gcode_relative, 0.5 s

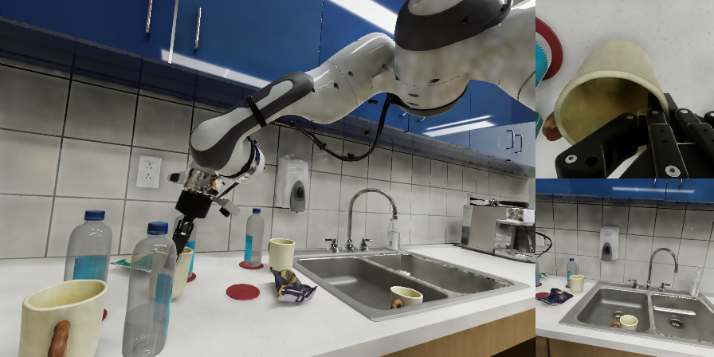R 578 426 95, 1 27 -96, -100 9 1, 8. Camera 32 441 271, 91 -40 6, -40 -91 8

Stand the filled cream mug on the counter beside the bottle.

G91 G1 X0.1 Y0.1 Z-0.8 A0.0 B-0.1 C-0.1 S4.0
